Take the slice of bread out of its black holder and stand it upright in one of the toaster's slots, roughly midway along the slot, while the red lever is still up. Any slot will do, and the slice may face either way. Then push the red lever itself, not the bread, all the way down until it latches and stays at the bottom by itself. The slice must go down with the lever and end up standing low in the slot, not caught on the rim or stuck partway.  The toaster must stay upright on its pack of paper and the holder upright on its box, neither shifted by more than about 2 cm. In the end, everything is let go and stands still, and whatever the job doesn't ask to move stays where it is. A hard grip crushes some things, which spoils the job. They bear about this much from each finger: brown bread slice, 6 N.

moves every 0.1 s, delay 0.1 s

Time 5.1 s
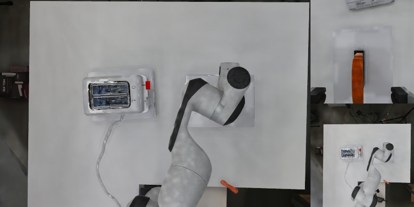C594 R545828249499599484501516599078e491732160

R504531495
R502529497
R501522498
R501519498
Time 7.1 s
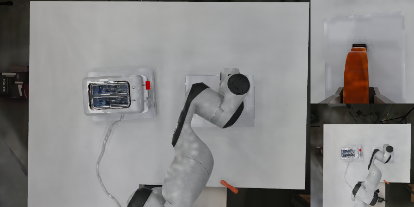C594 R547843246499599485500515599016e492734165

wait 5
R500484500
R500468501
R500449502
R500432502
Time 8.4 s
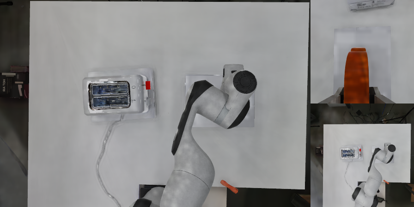C594 R547825249497599487498513599016e492731158

R501483495497502497500
R502494495496502497500
R502495495496502497500
R502495495496502497500
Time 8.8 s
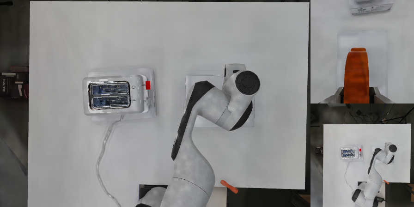C594 R547817249497599488498512599016e491730155

R502495497497502497500
R501495499
R500495500
R499496501
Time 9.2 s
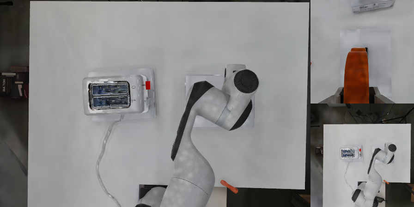C594 R547816247499599485500515599016e491730155

R499498500
hold
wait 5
R484489500501499500500
R468477501
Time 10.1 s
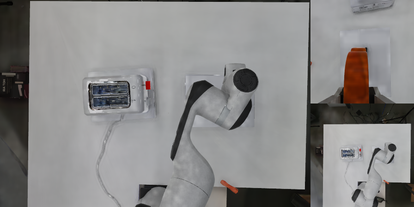C594 R547815248499599485500515599016e491730155

R455473502503498500500
R448472501504498500500
R448476499504498501500
R462486495503498501500
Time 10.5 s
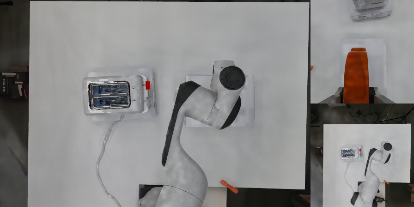C594 R536808250500599486499514599016e489728150

R464492494
R463495495502499501500
R456496497502498500500
R463497497
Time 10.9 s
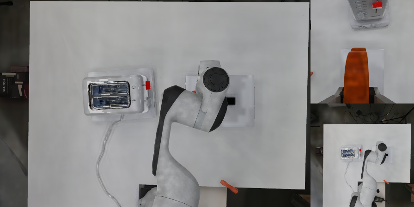C594 R524804250500599488498512599016e488727145

R461496497503498500500
R460496497503499500500
R456496497503499501500
R465498497503499501500
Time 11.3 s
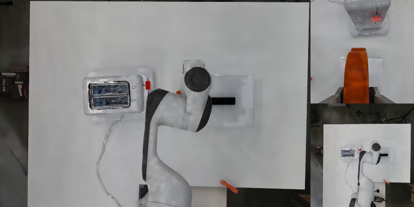C594 R513803251500599489496511599016e487726142

R462499498504498501500
R460500498504498501500
R454500499504499501500
R463501499504499501500
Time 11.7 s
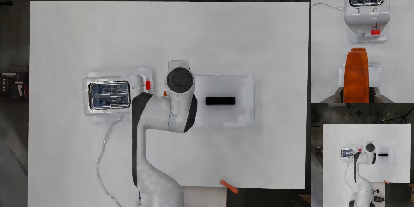C594 R501802251501600490495510599016e485726139

R461501500504499501500
R460502500505499502500
R455503501505499502500
R463503500504499502500
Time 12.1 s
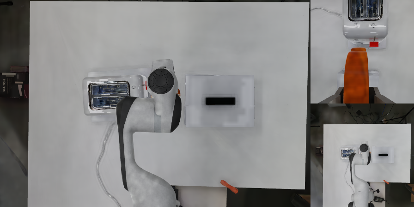C594 R490801252502600492493508599016e484726138

R460503499504499502500
R458502500504499503500
R453502501504499503500
R462502500504500503500
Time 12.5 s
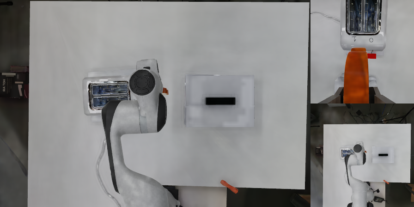C594 R478801253503600494492506599016e483726138

R460503500504500504500
R458504501504500504500
R453504501504499504500
R462504501503499504500
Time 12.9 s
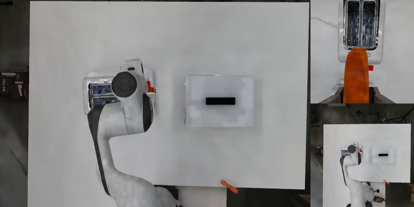C594 R467801253503600497491504599016e481726138

R459504502502500504500
R458505503502500504500
R455506505502500504500
R461506506501500504500
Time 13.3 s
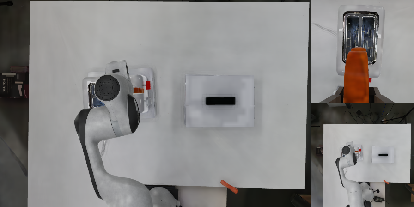C594 R456801252503600499489501599016e480726137

R463507508501501504500
R468507510500501504500
R471506512500501503500
R473505512500501503500
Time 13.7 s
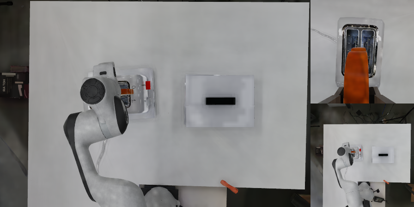C594 R446801251503600500489500599016e479726138

R475505512500501503500
R478505511500501503500
R481505511499501504500
R482504511499501504500
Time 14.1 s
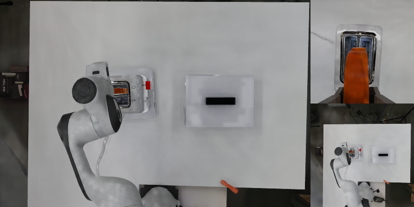C594 R441801252503600500489500599016e477726140

R482504510499501504500
R482504510499500503500
R484505509499500503500
R486505509499501503500
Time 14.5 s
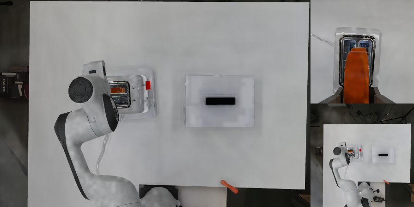C594 R439801252503600501489500599016e477726141

R489505508499501503500
R491504508499501503500
R492504508499501503500
R492504508499501503500
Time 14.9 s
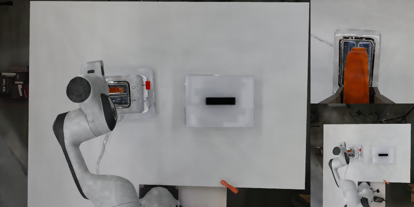C594 R438802253503600500489500599016e476726141

R493504508499500503500
R495504506
R498502504
R500500502
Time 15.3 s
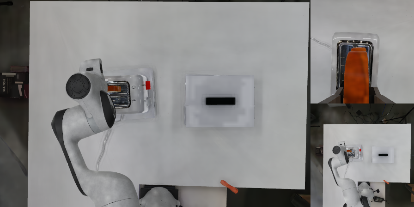C594 R435803254501600499490501599016e476727143

R502499500
R503498499
R503498499
R502499498
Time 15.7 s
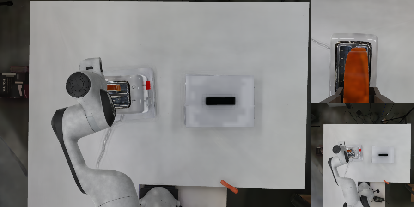C594 R435803255500600499490501600016e475727144

R501499498
R501499498
R501499497
R501499498
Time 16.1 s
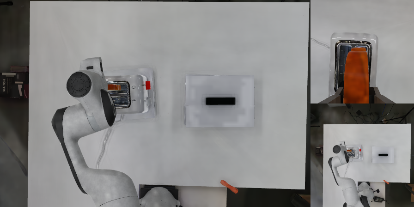C594 R435803255500600499489501599016e475727144

R501499498
R503504498500503500500
R505510498500506500500
R505525498501506500500
R504538497500506500500
R502546496500504500500
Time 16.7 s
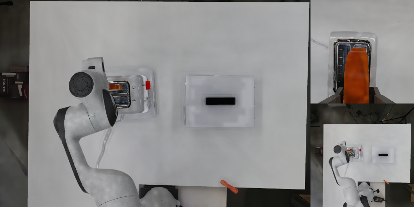C594 R436805255500600500491500600016e475727145

R500539497499504499500
R499535499499503499500
R498530501500503499500
R498527502
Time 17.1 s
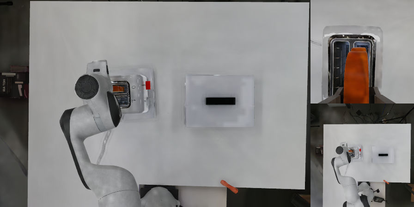C594 R437815254499600500492500600016e475727146

R498525501500503499500
R498523501499503499500
R498520501499503499500
R498518501
